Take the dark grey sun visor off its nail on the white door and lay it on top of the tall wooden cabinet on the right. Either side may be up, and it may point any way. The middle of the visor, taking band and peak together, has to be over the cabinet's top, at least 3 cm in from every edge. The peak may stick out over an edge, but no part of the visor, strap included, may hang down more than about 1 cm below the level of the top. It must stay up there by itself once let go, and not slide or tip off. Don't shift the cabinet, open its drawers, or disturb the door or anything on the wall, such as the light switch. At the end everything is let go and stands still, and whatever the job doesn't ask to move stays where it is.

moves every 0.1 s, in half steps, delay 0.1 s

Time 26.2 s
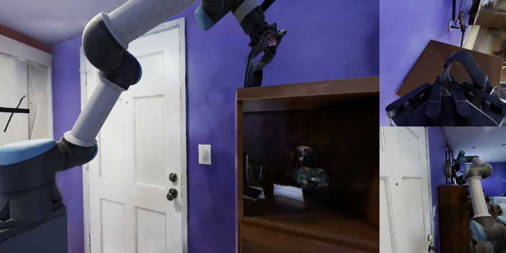C501 R585436373563576518512513402009

R541532512
R540534514502500496491
R538536513
R538536513
R537540512
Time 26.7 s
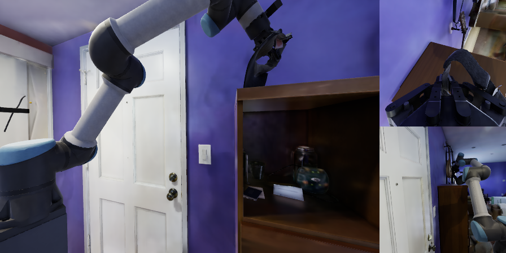C501 R591440374564574518512513402009

R537542512
R535544511
R533546510
R530546511501500503490
R529546510
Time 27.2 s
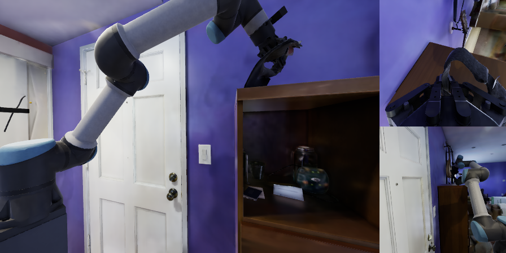C501 R596445375564574519512514402009

R526544511500500504491
R522540509
R521538508
R519536507498500504491
R517532506
